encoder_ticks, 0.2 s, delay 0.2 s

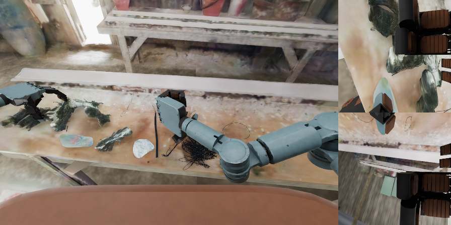R joints 166 -88 -21 101 -8 -61 -166, 454 -60 229, 65 -72 -23, -76 -64 -12, 108, tips -76 -54 120, -108 -177 112, -83 -188 109, -14 -82 61, 5 -92 52. L joints -107 -59 -132 64 -80 -77 -101, 519 531 138, -24 1 -97, 97 -6 -24, 116, tips -79 57 118, -105 187 105, -80 198 102, -12 82 61, 8 92 53. Torso joints 170. Base. Head 0 50. Camera 59 -1 678, 64 0 -77, 0 -100 0
3935,1043,1812,3196,1956,1357,163,108,-76,-54,120,-108,-177,112,-83,-188,109,-14,-82,61,5,-92,52,825,1374,550,2772,1136,1176,904,116,-79,57,118,-105,187,105,-80,198,102,-12,82,61,8,92,53,170,0,0,2048,2048,2616

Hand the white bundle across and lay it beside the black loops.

3934,1043,1812,3196,1956,1357,163,108,-76,-54,120,-108,-177,112,-83,-188,109,-14,-82,62,5,-92,53,825,1374,550,2772,1136,1176,904,116,-79,56,118,-105,187,105,-80,198,102,-12,82,61,8,92,53,170,20,-3,2048,2048,2614
